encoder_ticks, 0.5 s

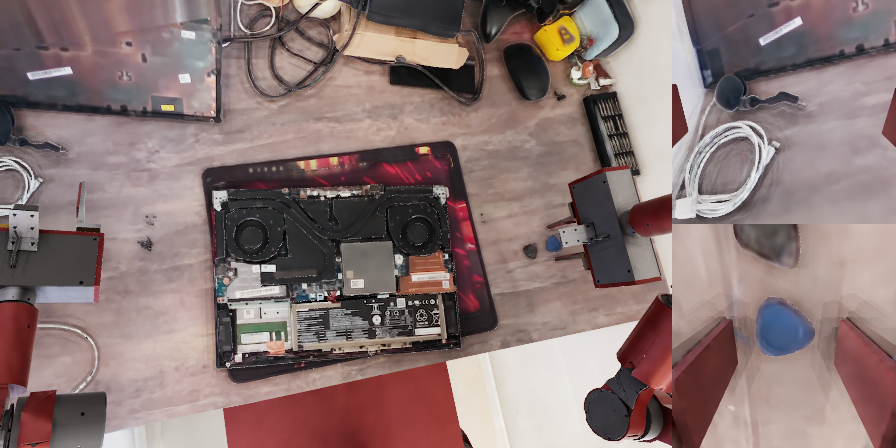R joints 106 -100 -74 -116 -17 127 -113, 294 -336 21, 1 0 -100, 100 -1 1, 47. L joints -63 -88 108 -130 27 38 -3, 461 413 78, 92 -2 -39, -15 -94 -30, 92. Camera 252 168 686, 18 -20 -96, -17 -97 17
3260,912,1209,731,1852,3498,761,47,1336,1047,3273,567,2358,2486,2012,92

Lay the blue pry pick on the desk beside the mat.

3252,916,1207,741,1863,3483,753,47,1336,1047,3273,567,2358,2486,2012,91
